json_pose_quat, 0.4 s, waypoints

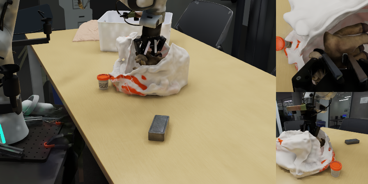R 477 360 107, -12 16 -98, 88 48 -3, 43. Camera 471 -1087 591, -2 92 -40, 100 2 0
{"arm": {"position": [0.477, 0.360, 0.107], "rotation": [0.093, -0.508, -0.855, -0.040], "gripper": 0.043}}

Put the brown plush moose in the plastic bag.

{"arm": {"position": [0.481, 0.360, 0.075], "rotation": [0.076, -0.497, -0.863, -0.040], "gripper": 0.004}}
